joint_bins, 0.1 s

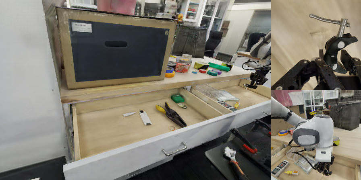R joints -36 49 -19 -86 19 134 58, 445 -557 -50, 0 -1 -100, 86 -51 0, 33. Camera 33 705 311, 78 -42 -47, -43 -90 10

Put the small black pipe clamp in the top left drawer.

138 114 126 107 126 135 134 0
